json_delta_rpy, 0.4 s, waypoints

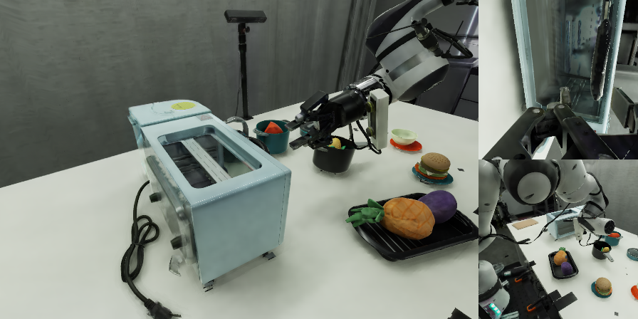R 646 148 182, 24 92 -31, 5 31 95, 44. Camera 283 560 445, 70 -50 -52, -59 -81 -2

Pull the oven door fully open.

{"arm": {"position": {"x": -3.4, "y": 17.9, "z": 17.1}, "rotation": {"roll": 2.5, "pitch": -1.8, "yaw": 0.7}}}
